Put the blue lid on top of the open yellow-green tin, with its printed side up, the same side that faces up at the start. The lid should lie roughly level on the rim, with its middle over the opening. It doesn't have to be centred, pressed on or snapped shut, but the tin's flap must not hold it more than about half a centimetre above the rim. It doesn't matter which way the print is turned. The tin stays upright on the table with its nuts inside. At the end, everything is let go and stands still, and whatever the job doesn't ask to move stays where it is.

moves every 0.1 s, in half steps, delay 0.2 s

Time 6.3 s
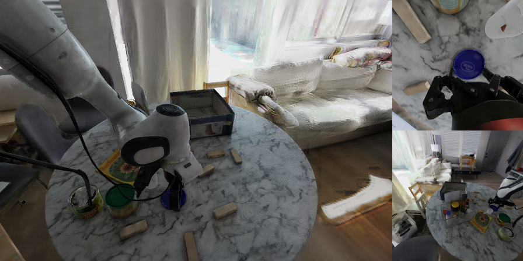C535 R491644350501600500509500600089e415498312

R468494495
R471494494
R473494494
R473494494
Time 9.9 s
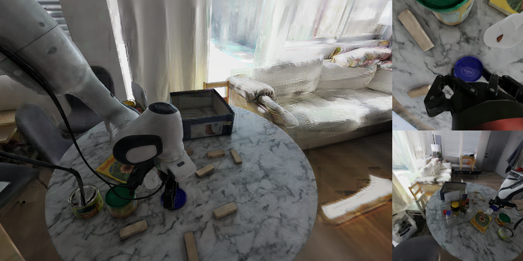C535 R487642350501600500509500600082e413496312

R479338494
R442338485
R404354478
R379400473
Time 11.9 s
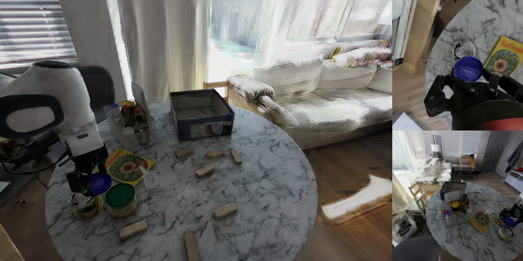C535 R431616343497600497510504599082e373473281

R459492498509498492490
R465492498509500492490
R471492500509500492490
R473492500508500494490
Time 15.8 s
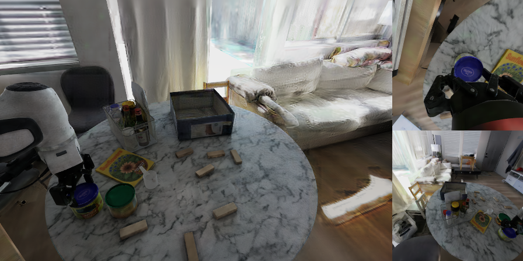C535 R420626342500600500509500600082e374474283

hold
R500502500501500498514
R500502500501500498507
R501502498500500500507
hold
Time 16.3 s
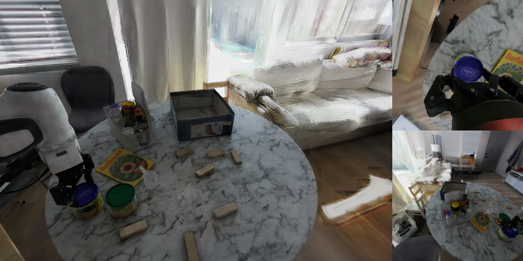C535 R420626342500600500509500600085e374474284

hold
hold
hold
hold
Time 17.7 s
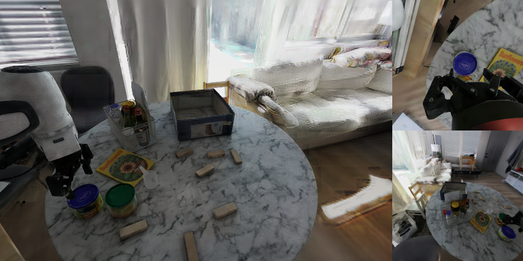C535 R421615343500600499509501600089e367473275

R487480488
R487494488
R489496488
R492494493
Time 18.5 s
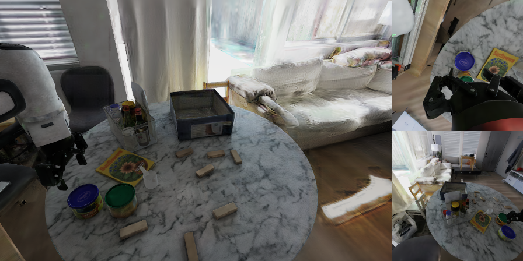C535 R420607342500600500510500600089e360474266

hold
hold
hold
hold
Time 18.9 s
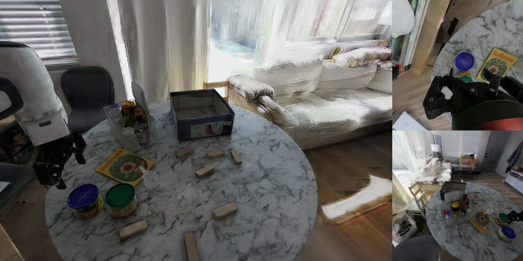C535 R420606342500600500510500600089e359475265

hold
hold
hold
hold
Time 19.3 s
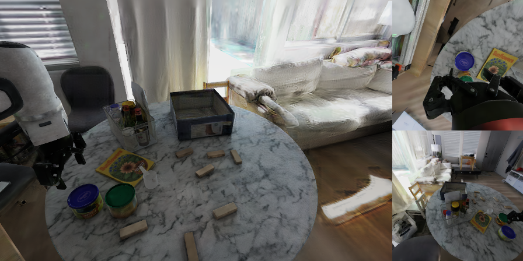C535 R420606342500600500509500600089e359475265

hold
hold
hold
hold
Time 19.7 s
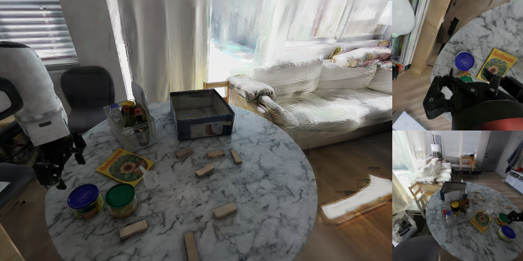C535 R420606342500600500509500600089e359475265

hold
hold
hold
hold
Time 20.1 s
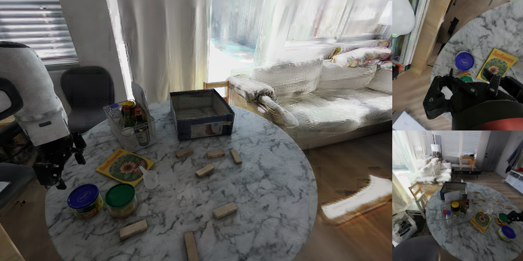C535 R420606342500600500509500600089e359475265

done
